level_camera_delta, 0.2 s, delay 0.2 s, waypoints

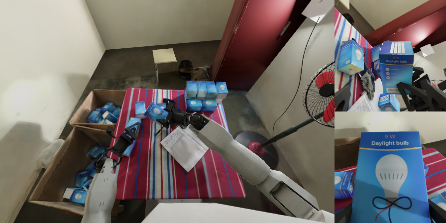R -37 612 371, -86 33 38, 40 -1 92, 66. L -163 598 292, 45 8 89, 45 -88 -14, 89. Base. Head 0 57. Camera 830, 0 84 54, 100 0 0

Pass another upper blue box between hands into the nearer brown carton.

R488500492499499502497 L510492502503502497501 B500500500
